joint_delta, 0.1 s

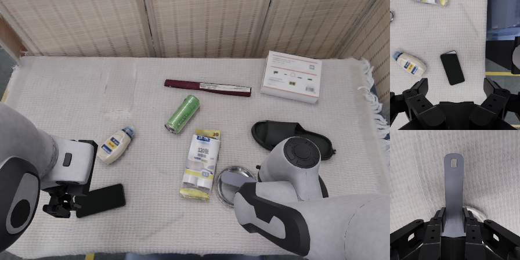R joints -3 3 9 -159 1 162 64, 381 -211 66, 1 2 -100, -97 25 0, 25. L joints 0 -40 -1 -154 -1 113 46, 330 241 307, -1 -1 -100, -100 3 1, 85. Camera 212 -17 887, 39 1 -92, 1 -100 -1

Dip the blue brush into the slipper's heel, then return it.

R512518494491458524548476
